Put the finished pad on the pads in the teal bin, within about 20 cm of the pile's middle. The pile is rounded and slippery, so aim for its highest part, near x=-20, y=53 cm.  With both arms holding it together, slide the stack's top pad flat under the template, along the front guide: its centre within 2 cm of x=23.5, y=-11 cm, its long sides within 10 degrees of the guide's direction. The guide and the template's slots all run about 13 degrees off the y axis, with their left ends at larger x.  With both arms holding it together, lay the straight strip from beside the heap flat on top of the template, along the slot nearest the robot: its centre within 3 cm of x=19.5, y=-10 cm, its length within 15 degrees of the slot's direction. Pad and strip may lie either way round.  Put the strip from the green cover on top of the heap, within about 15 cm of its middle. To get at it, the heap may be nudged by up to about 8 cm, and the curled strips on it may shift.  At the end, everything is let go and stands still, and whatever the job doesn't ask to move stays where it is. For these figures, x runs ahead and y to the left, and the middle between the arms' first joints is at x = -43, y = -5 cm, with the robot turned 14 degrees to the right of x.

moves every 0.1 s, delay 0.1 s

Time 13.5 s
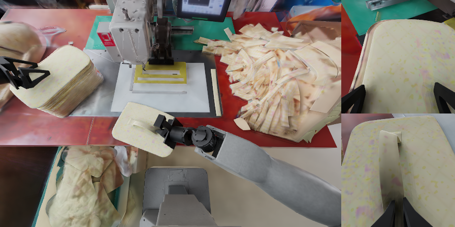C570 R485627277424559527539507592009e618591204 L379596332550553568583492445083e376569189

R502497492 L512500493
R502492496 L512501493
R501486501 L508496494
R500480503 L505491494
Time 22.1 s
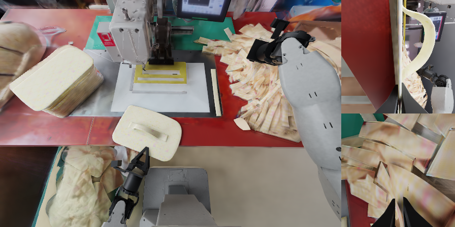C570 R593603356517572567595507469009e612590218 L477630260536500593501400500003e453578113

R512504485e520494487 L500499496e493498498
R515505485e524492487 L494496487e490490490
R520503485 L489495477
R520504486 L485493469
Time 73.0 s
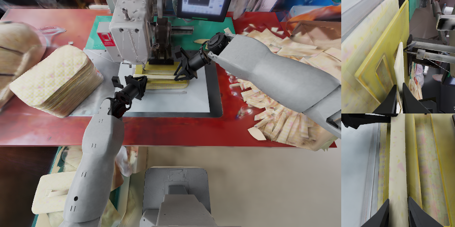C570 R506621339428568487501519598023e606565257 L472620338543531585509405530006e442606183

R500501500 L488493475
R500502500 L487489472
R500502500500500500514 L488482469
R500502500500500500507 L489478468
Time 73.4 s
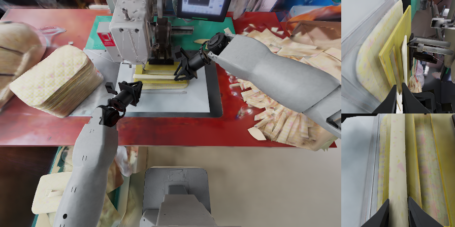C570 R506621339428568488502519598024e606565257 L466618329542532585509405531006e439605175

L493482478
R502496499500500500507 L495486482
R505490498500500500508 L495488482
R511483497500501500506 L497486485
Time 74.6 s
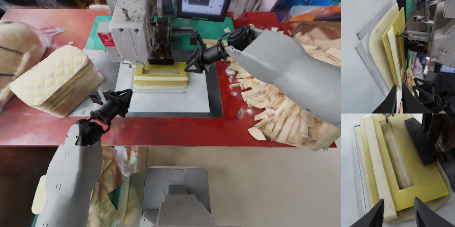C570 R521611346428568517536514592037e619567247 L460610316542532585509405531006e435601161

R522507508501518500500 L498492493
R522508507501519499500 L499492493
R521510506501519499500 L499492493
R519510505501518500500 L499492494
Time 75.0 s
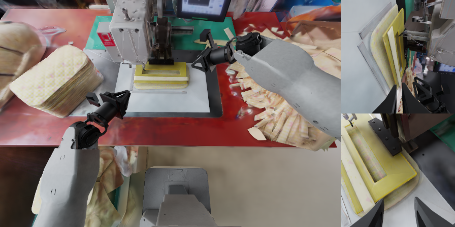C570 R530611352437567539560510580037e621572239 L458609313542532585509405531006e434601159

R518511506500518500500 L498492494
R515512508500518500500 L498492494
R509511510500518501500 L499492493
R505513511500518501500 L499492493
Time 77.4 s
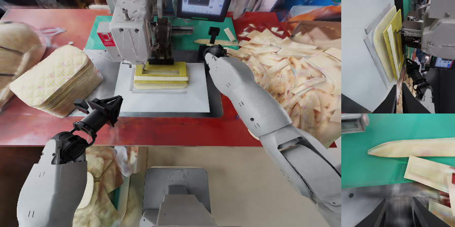C570 R547625385503560580599506491031e582589240 L454605305543531585509405530006e431597151

hold
hold
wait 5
R500501505
R499500510
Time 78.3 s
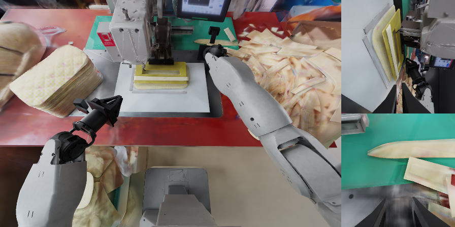C570 R548625386503560580599506491031e582588241 L454604305543531585509405530006e431597151

R500499522501498500492
R497496531503497500492
R498494537503497499491
R498494539502498499495
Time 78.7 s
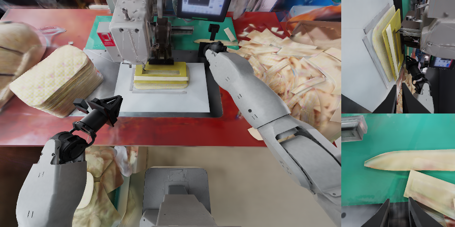C570 R549626396501558581600506494021e579583248 L454604305543531585509405530006e431597151

R499495537502498500492
R500494535503498500495
R507492527502498500500
R513495518
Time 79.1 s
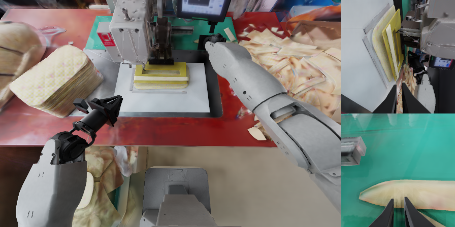C570 R550625408499556583600506498013e575576258 L454604305543531585509405530006e431597151

R520497509
R526501504
R529503501
R531503501
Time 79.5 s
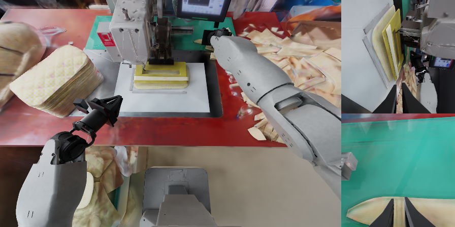C570 R557624411498556583600506498013e577572261 L454604305543531585509405530006e431597151

R526503500
R522503500498500499500
R514505500495500499500
R508508500493500499500
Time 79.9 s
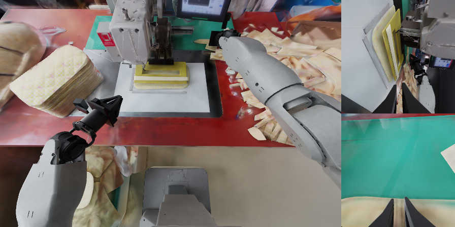C570 R565625411498558582600506499013e580571261 L454604305543531585509405530006e431597151

R504507500492500499500
R502509499491500499500
R500508499492500499500
R500508498494500499500
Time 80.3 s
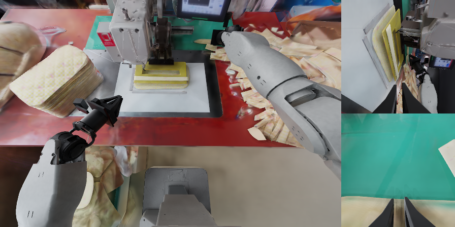C570 R567626412499565576600504498013e579568264 L454604305543531585509405530006e431597151

R494506498497500500500
R488505497
R479505497
R471505496
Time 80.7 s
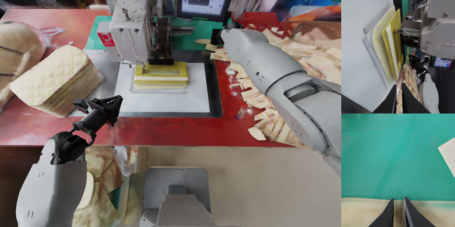C570 R565627412500566575600503497013e577566266 L454604305543531585509405530006e431597151

R466504496
R466505496
R478505496
R484503497498500499506
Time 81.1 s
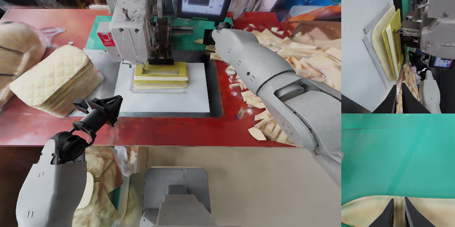C570 R554627412499567575600504498013e572566266 L454604305543531585509405530006e431597151

R484503497498499498506
R487503498
R488503497499499498533
R489502497499499496533
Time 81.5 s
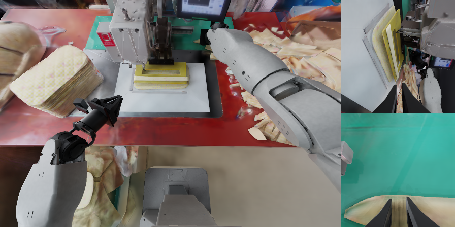C570 R551627412500567574600502498030e569566267 L454604305543531585509405530006e431597151

R491501497499500495540e489501499
R490500497499499495536e489501499
R489501497500499498530
R493503497501499499514
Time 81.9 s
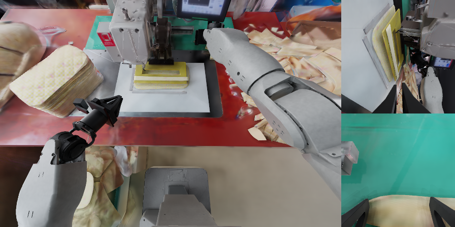C570 R548626411504567574600496498084e567567266 L454604305543531585509405530006e431597151

R498501497504500502500
R501498498506501504500
R503499497507500506500
R504499497507500506500
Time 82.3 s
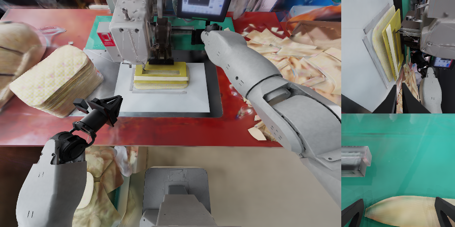C570 R547624411501561579600501499087e568569264 L454604305543531585509405530006e431597151

R503500497506500504500
R502501498504500503500
R500502499
hold
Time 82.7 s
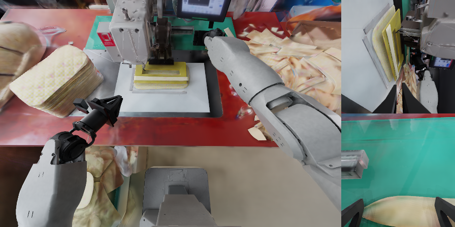C570 R548624411499556583600505499087e570572261 L454604305543531585509405530006e431597151

hold
hold
R498500499499500500496
R498501499
R498501500499500500475
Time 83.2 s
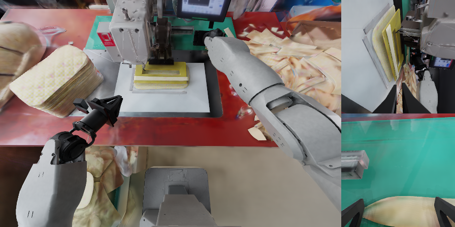C570 R548624411498555583600505499083e570573261 L454604305543531585509405530006e431597151

R497501500499500499478
R495502500498500499467
R495501500498500499480
R495500501498500498468
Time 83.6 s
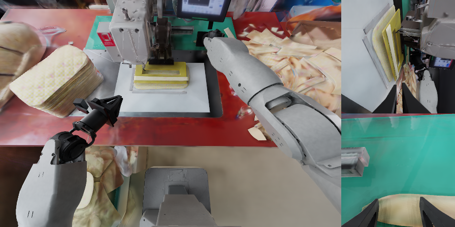C570 R547626411499557582600505498037e569572262 L454604305543531585509405530006e431597151

R496500501498500498481
R496502501496500498484
R496503501495500498500
R498504501494500498500
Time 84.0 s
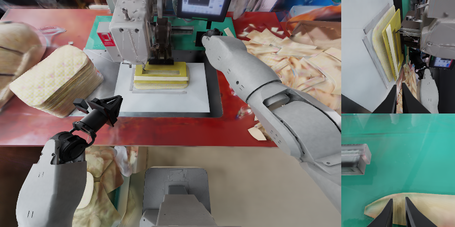C570 R546627411500561579600503498012e567570263 L454604305543531585509405530006e431597151

R497504501494500498500
R497504501494500498500
R497506499494500498500
R497504499496499499500
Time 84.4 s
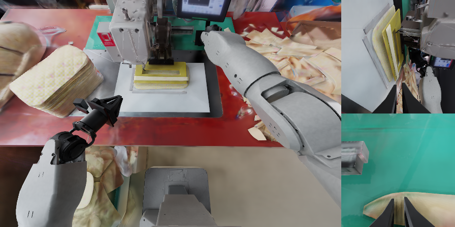C570 R546627412502566575600501497012e565567266 L454604305543531585509405530006e431597151

R497504498
R498504498
R499503498
R498503498
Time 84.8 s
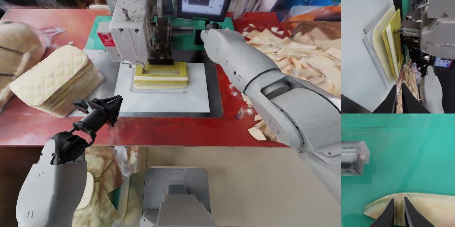C570 R546627412501567574600500498012e564565267 L454604305543531585509405530006e431597151

R498503498
R499503498
R499503498
R499503498
R499503498
R499503498
R499502498
R499502498
R499502499
R499502499
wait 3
R499502499
R498502499
R496502500
R492502499500500499517
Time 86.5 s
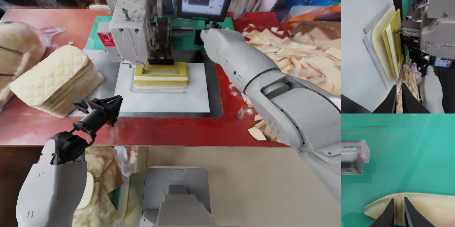C570 R546627412502567575600500498012e564565268 L454604305543531585509405530006e431597151

R488501499499500498517
R483502498499499499525
R479501497499499500517
R479501497500499500524
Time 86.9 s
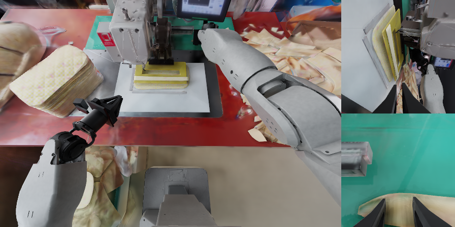C570 R542627412504566575600497497044e561564268 L454604305543531585509405530006e431597151

R481501498500499499516
R483501498500499499523
R483501498499499499516
R483501498499499499524
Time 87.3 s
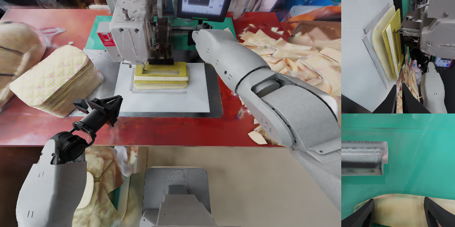C570 R538627412506566575600495497068e558564268 L454604305543531585509405530006e431597151

R483501498499499499517
R485501498500499500513
R488501498501499501506
R493498500503499503500
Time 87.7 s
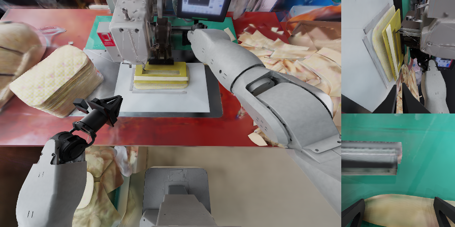C570 R532627412505565576600495498086e555564268 L454604305543531585509405530006e431597151

R501496502506500505500
R507494504508501506500
R513491506509502506500
R517489508507502504485
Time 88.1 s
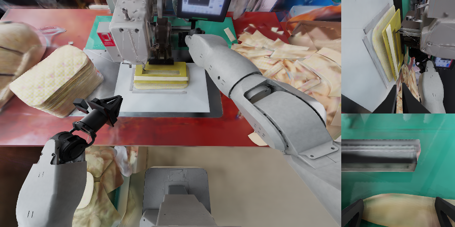C570 R530627411498559581600504500084e557567265 L454604305543531585509405530006e431597151

R518489509506502503485
R518488510504503501471
R517489510503503500481
R516489510502503500469e509493506
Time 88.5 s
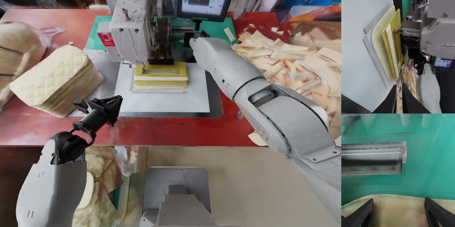C570 R533627412498557582600506498050e559568265 L454604305543531585509405530006e431597151

R517488510502503500481e509493507
R518490509502502499490
R520489509502503499481
R517489509502503499480
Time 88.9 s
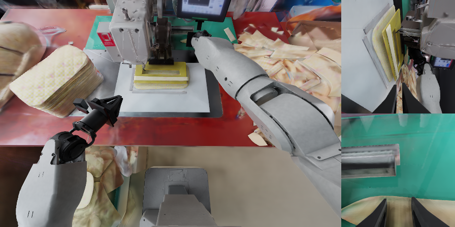C570 R535627412498557582600507497021e561568265 L454604305543531585509405530006e431597151

R515489509502503499489
R515489509
R514489509
R512489508
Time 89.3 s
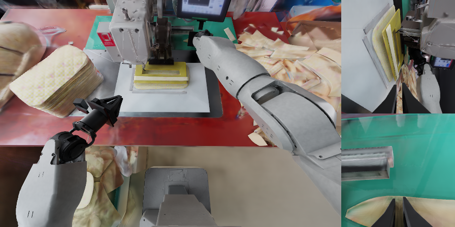C570 R537627413499557582600507496009e561567266 L454604305543531585509405530006e431597151

R511489507
R510489507
R510489507
R509489507
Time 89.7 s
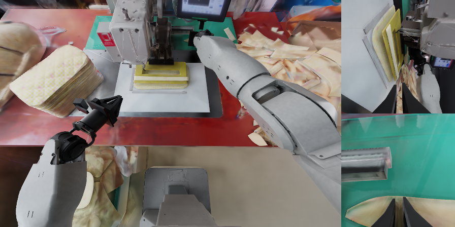C570 R538627413499557582600507496009e561567266 L454604305543531585509405530006e431597151

R507491506
R504493504
R501494503
R500496502
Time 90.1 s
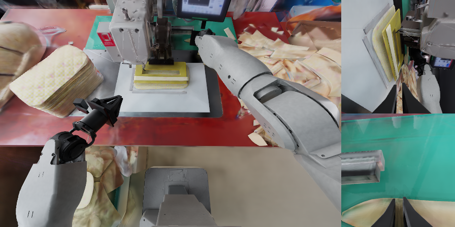C570 R540626414501556583600506495009e562567266 L454604305543531585509405530006e431597151

R499498501
hold
hold
hold
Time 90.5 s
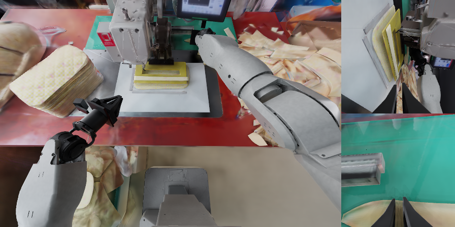C570 R540626414501556583600506495009e562567266 L454604305543531585509405530006e431597151

R499500497500501501500
R498500494500502500500
R497502487499504500500
R496509479497505500500
R495515476497505501500
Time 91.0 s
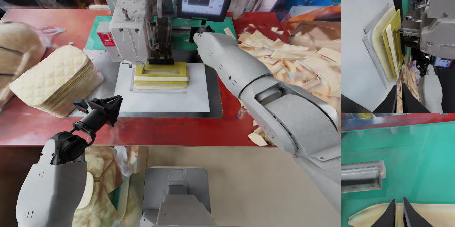C570 R540622412506555583599506489009e563570264 L454604305543531585509405530006e431597151

R495515478498505501500
R496514485498505501500
R496512491499504501500
R496512491499503500500
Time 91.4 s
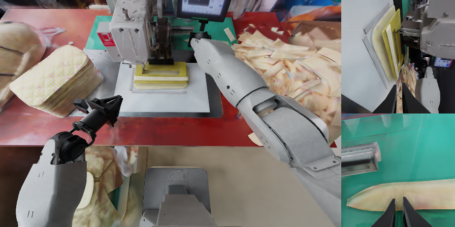C570 R540625407512557582598506482009e563574260 L454604305543531585509405530006e431597151

R494512489499503500500
R495512484499504500500
R494512480500505501500
R494512474500505500500
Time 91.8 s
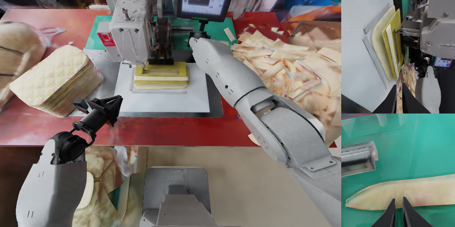C570 R540625407514558580597507478009e561574260 L454604305543531585509405530006e431597151

R494511469500506500500
R493510461499506500500
R493509455499506500500e511535464
R492508451499505500500e515539459
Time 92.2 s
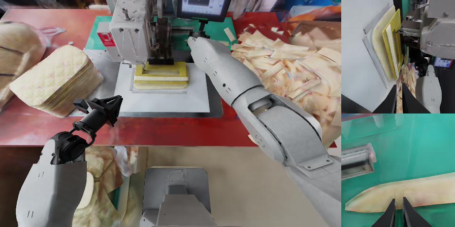C570 R540625407518558580596507474009e559573261 L454604305543531585509405530006e431597151

R492507447499505499500e516542455
R495506447499504499500e518543454
R498507447499503500500e521545452
R501507449e523544454
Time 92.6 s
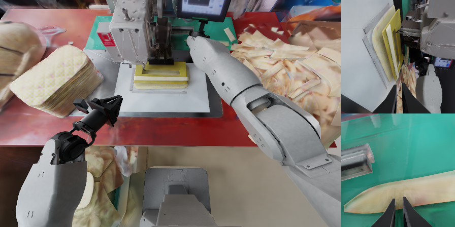C570 R540625407519558579596508471009e558573261 L454604305543531585509405530006e431597151

R506507451e525543455
R510507455499501499500e527542457
R513507458e528540459
R513508459e527539460
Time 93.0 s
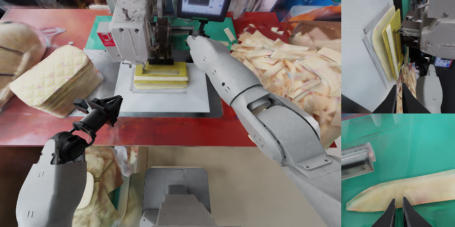C570 R540625406517559579596509473009e559573261 L454604305543531585509405530006e431597151

R516507462e526536463
R516507464500502498500e525535465
R518507466e525533467
R519507467500502498500e525532467
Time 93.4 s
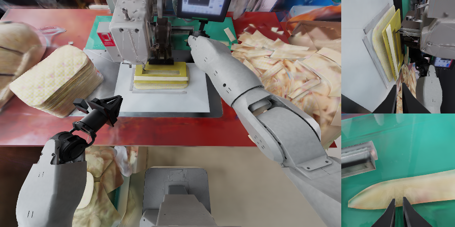C570 R539625406515559579596509475009e559574260 L454604305543531585509405530006e431597151

R521507469500503498500e524530469
R523508471500503498500e524528471
R523508471501504498500e523527472
R500500500500500500500
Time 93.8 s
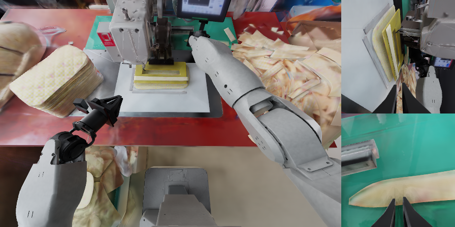C570 R541627410514559580597509476009e559573261 L454604305543531585509405530006e431597151

R500500500500500500500
R503514497
R506528490
R502517492
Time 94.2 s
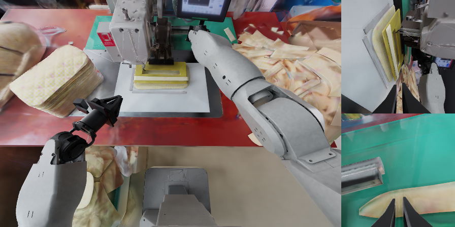C570 R540625410514558580596510475009e557570264 L454604305543531585509405530006e431597151

R496507494
R496504498
R497501499
R497501499
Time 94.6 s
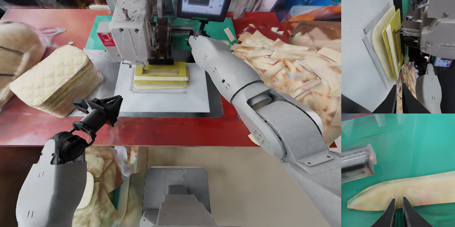C570 R540627409514559580596510475009e558571263 L454604305543531585509405530006e431597151

R498502499
R498502499
R498501499
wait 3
R499501499499499500500
R498500499499498499500
R498500498498495498500
R498500498497493498500
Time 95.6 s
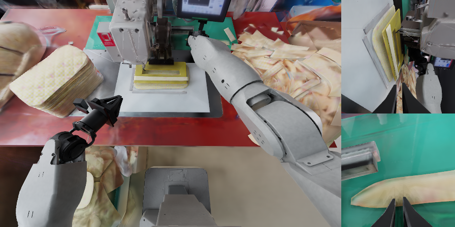C570 R537626409512560579597509479009e558571263 L454604305543531585509405530006e431597151

R501500497496493497500
R503501497496494497500
R503501498497495498500
R501499499498496498500
